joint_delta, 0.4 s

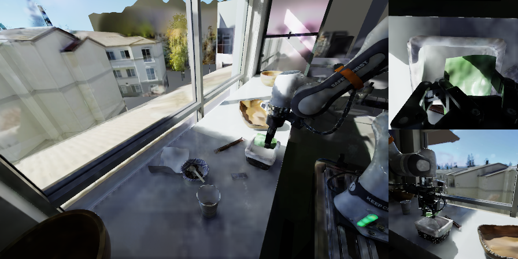R joints 24 -20 -44 -160 -22 145 -2, 356 -96 129, 0 3 -100, -1 100 3, 67. Camera 322 564 615, 50 -66 -56, -82 -57 -6

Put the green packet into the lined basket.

R498516494511484502520460
